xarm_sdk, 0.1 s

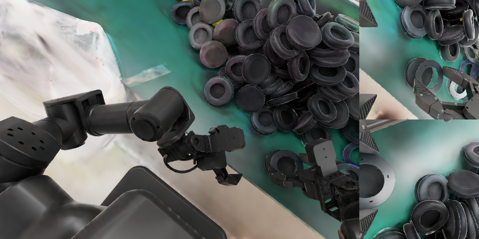R 416 -168 53, 23 38 -90, 86 -50 0, 94. L 340 -42 72, 46 -45 -76, -71 -71 0, 108. Camera 149 25 793, 23 18 -96, 62 -78 0
right.set_servo_cartesian([416.0, -168.0, 53.0, 179.7, -26.2, 60.0])
right.set_gripper_position(744)
left.set_servo_cartesian([339.7, -41.6, 71.6, -180.0, -40.1, -44.9])
left.set_gripper_position(848)

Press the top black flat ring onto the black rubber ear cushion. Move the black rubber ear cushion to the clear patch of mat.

right.set_servo_cartesian([419.7, -161.4, 38.4, 179.8, -26.1, 60.0])
right.set_gripper_position(689)
left.set_servo_cartesian([339.7, -41.6, 71.6, -180.1, -40.1, -44.8])
left.set_gripper_position(850)
